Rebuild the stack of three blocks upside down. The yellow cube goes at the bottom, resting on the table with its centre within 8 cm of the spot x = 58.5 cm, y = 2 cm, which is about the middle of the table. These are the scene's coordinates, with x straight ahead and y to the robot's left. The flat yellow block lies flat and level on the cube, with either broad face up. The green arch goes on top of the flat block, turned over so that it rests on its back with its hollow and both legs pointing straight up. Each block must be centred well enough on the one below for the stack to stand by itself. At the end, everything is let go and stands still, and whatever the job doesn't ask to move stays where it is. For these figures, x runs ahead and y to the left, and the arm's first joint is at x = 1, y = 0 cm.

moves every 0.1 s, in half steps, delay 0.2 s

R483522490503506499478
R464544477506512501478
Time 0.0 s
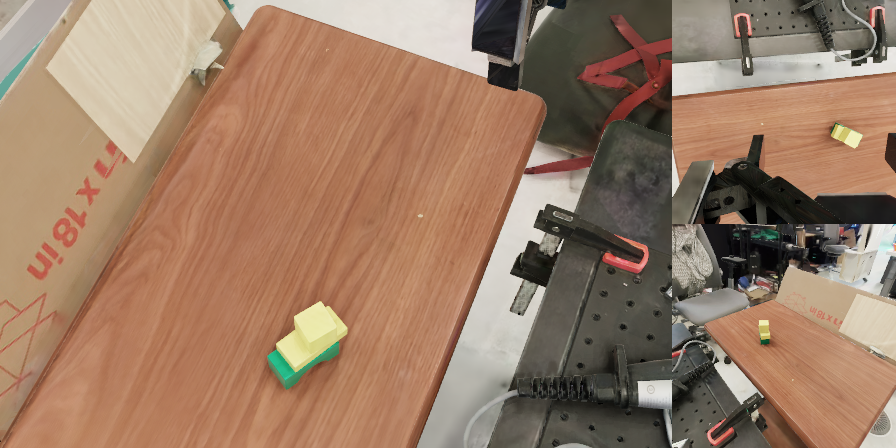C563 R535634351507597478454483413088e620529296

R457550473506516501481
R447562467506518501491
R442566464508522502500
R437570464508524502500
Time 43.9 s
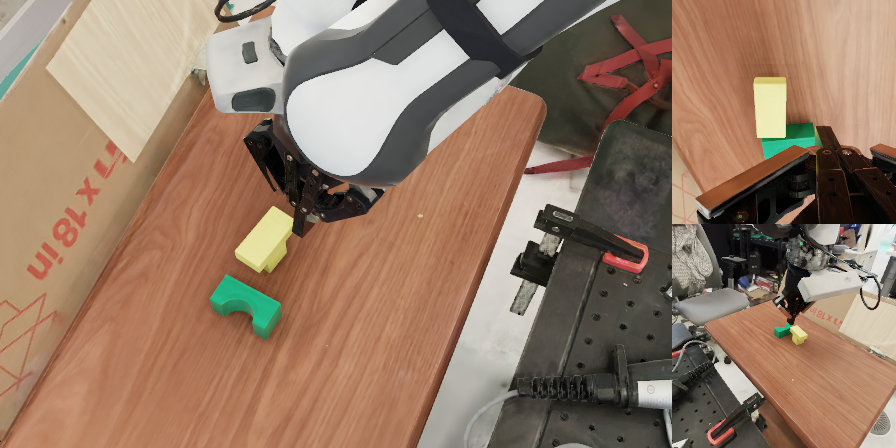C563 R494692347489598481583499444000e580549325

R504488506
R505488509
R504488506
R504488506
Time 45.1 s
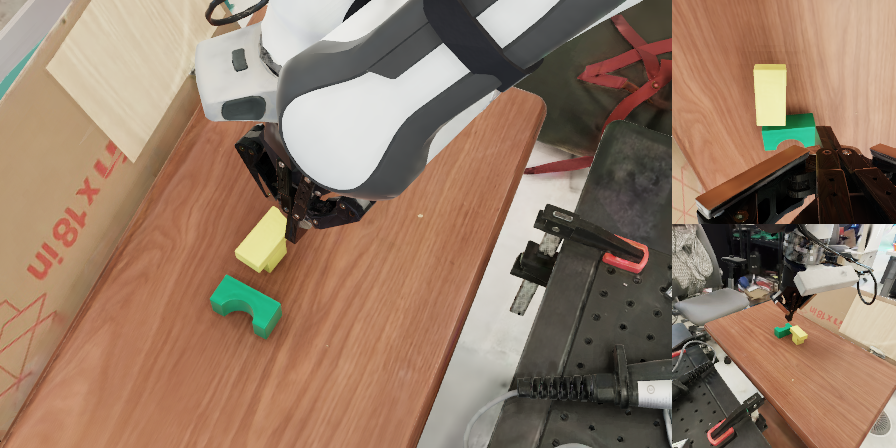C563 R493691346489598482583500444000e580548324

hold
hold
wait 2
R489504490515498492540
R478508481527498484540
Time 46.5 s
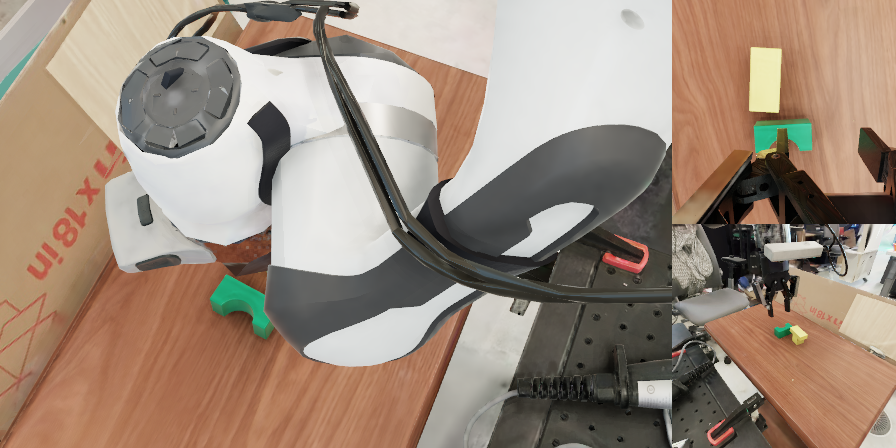C563 R489691337511597520585501448060e568550306

R444544483548498472514
R441546484548496472506
R446552488548496472500
R451554492545496475500
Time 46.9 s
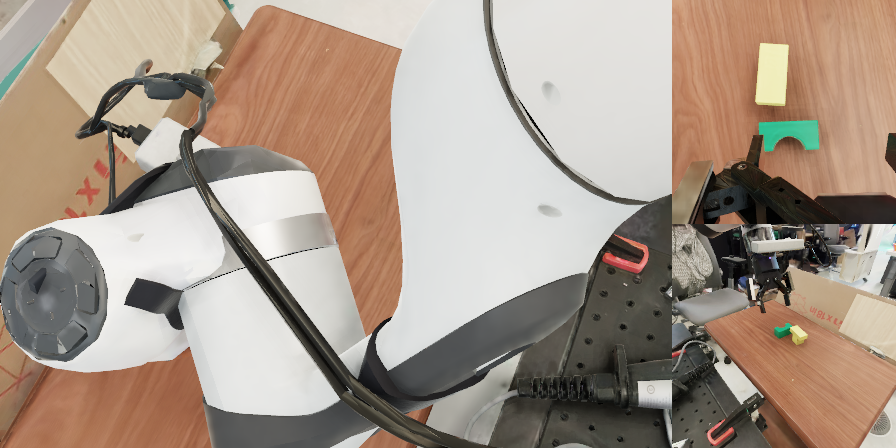C563 R485693333523589540586501449088e560556298

R456554495536496479500
R464550501529498485500
R472544507524498487500
R478540510518498489500
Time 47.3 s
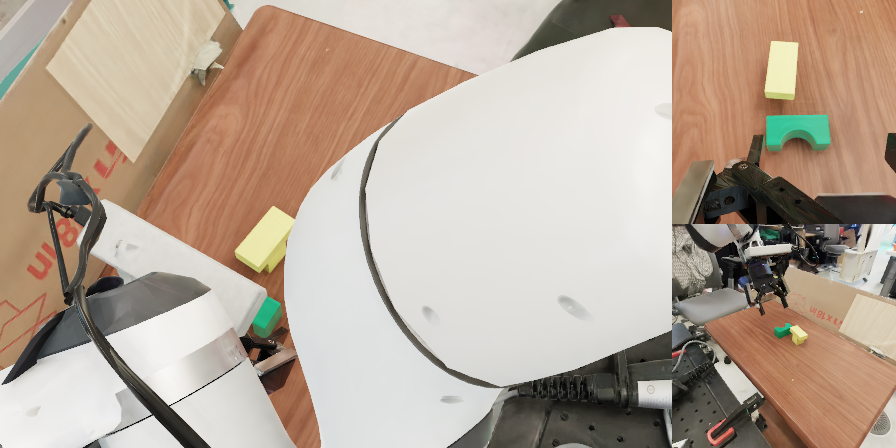C563 R481698331533573559587501451087e550569288

R481536507516498490500
R483536503516498490500
R487534500516498490500
R486530498512498493500
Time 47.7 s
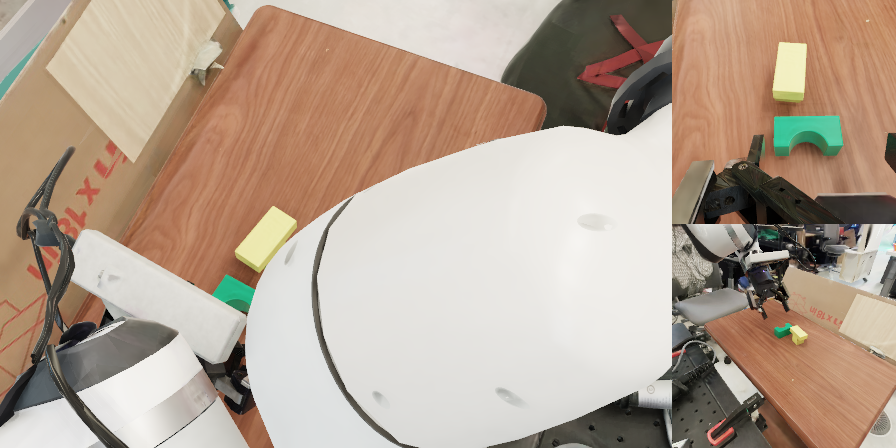C563 R480701333536566566587501451087e546577285

R486528496509498495500
R487522494505498498500
R489518495
R489516495
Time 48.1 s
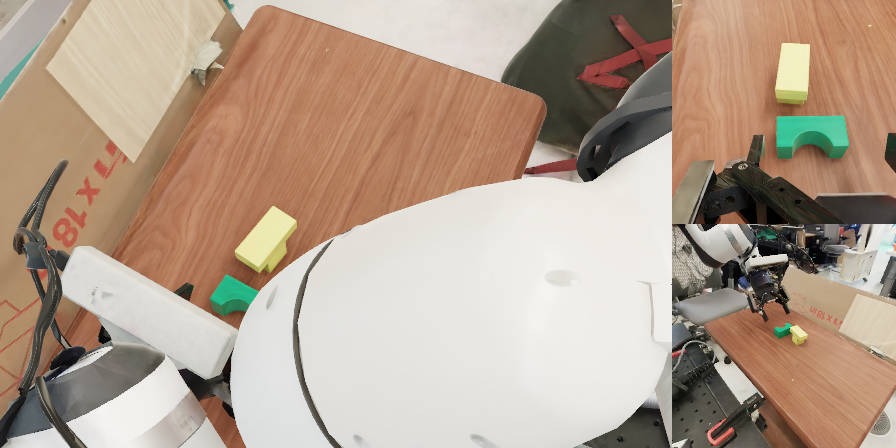C563 R479703333538562569587501451087e544581284

R490516493
R493516492
R496514494
R497510496
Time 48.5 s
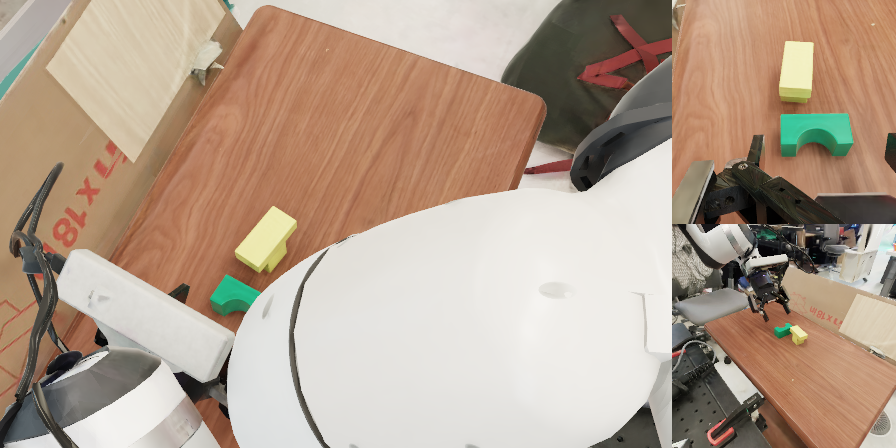C563 R478704333537561570588502452087e544583283

R500504500
hold
hold
R503498499
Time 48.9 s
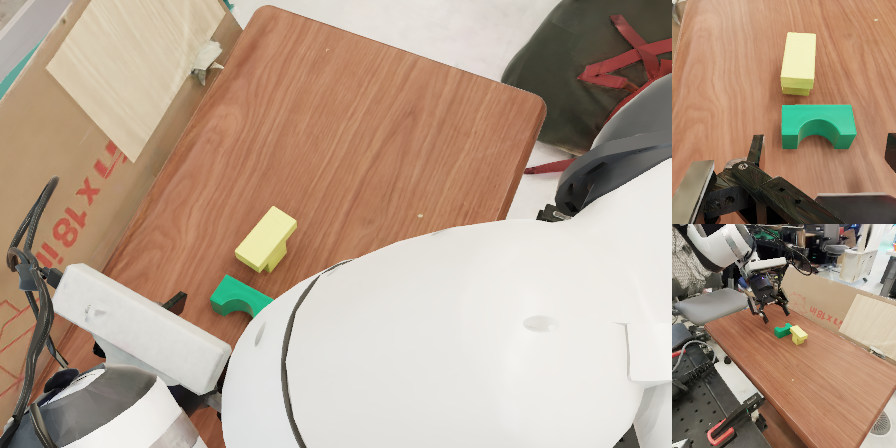C563 R478706332537560571588501453087e543585282

R504498497
R504500495
R504500495
R504498497
R504498497
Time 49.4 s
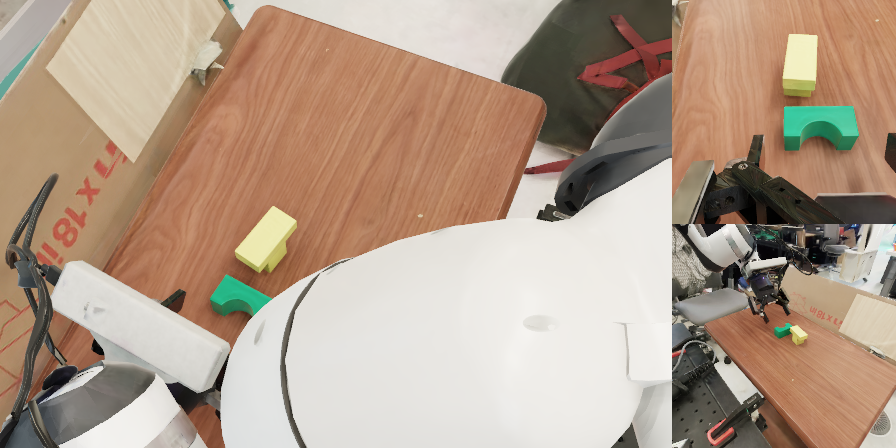C563 R477705333537560571588502452087e543585282

hold
hold
hold
hold
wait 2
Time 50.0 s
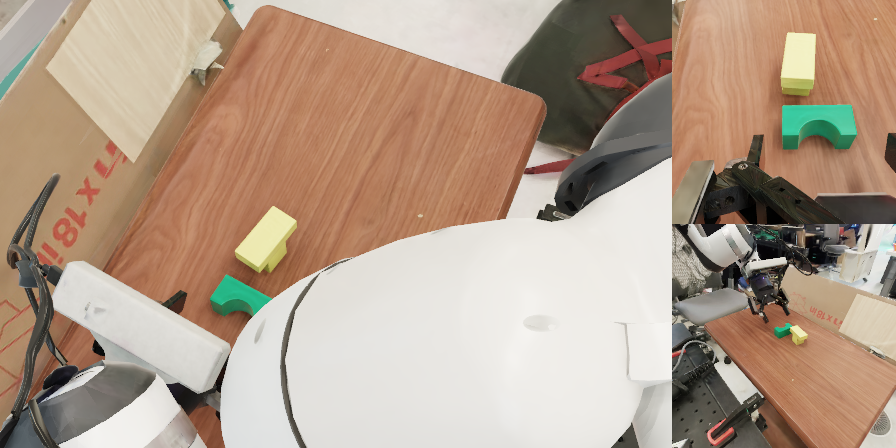C563 R478706332538560570588501452087e543585282

hold
hold
R504502500
hold
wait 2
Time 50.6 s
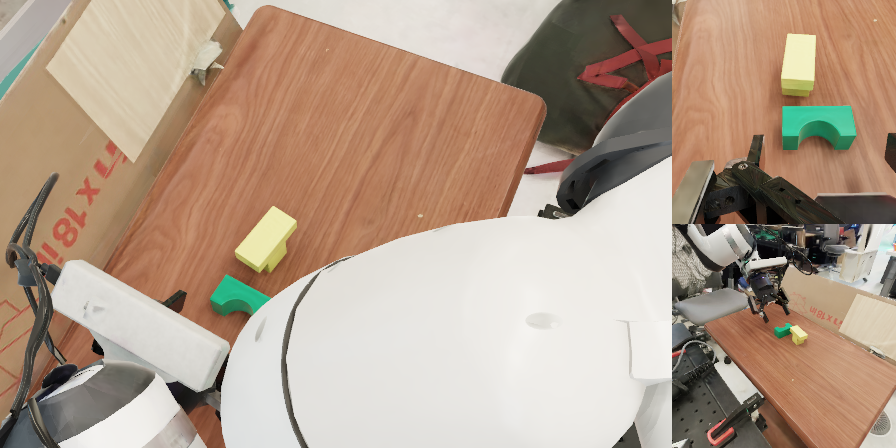C563 R478705332538561570588501452087e543585283

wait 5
R502516514498502499500
R507530528
R511538534
R508544535496500500500
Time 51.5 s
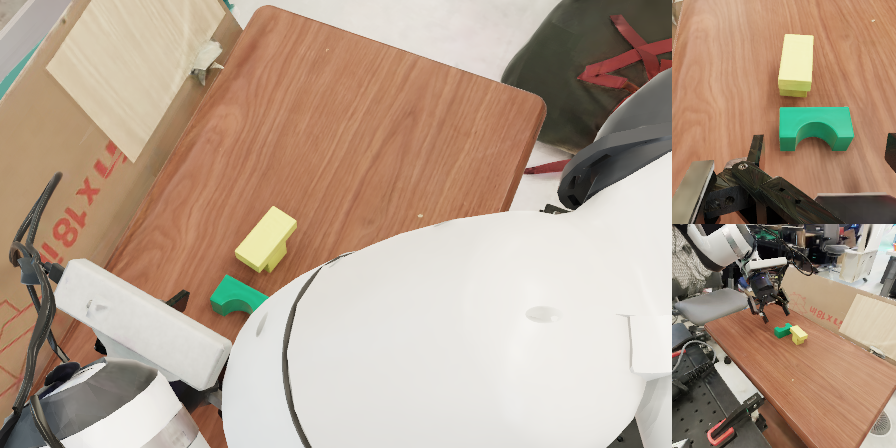C563 R479705333538561570587500451087e543585283

R503542528
R500536520
R494528513
R490522507
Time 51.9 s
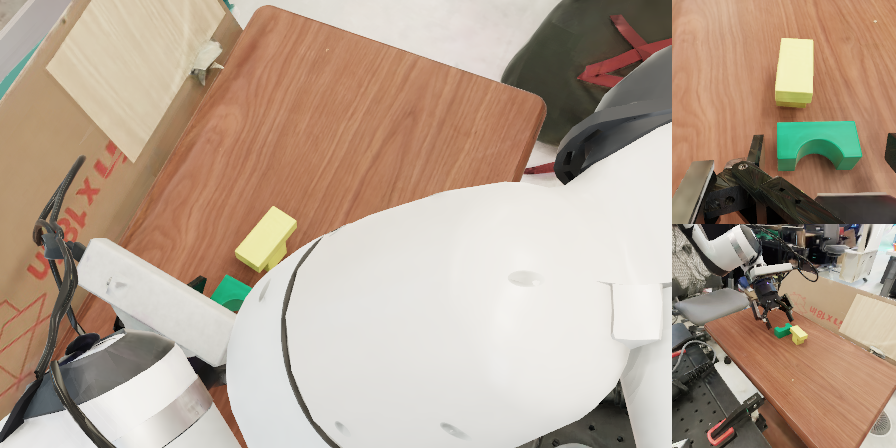C563 R481708337540561568586499450087e543585286

R489520506
R487518505
R489518506
R489518506
R489518506
R489514506
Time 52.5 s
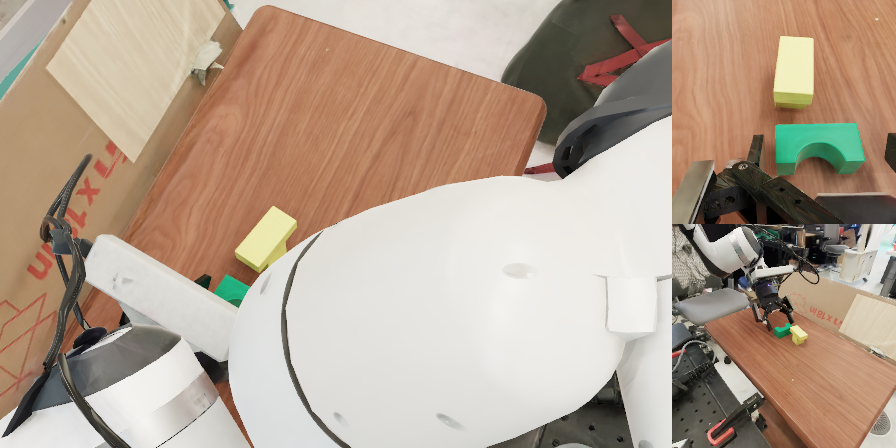C563 R482710338540562567586499450087e542586286

R490510507502498501460
R489502508504498502460
R489498508504498502460
R490496507504500502460
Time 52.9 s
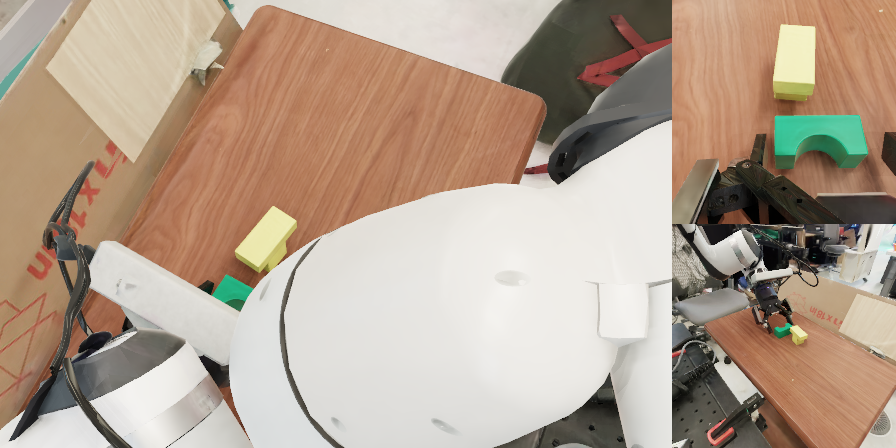C563 R482712338539563567587499450079e542587286

R495496502503500499460
R497498501503500499460
R501498498501500498460
R503498499501500498460
